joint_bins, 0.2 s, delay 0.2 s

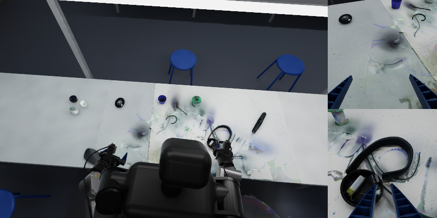R joints 16 -16 -6 -105 159 -29 84, 378 -340 49, 80 -5 -60, -5 -100 1, 26. L joints 43 12 21 -128 -106 -46 -33, 245 319 129, 79 -21 -57, -25 -97 0, 101. Camera -90 28 1309, 49 3 -87, 10 -99 2

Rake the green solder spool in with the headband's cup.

126 130 128 133 129 130 128 0 128 128 128 128 128 128 128 255
